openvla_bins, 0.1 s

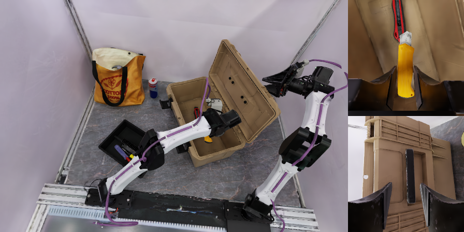R 404 -147 854, -74 -44 50, 29 47 84, 54. L 162 55 933, -2 -17 99, 100 1 2, 29. Camera 953, 3 -55 -84

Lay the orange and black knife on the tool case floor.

128 128 128 128 128 128 170 127 139 140 119 127 132 0
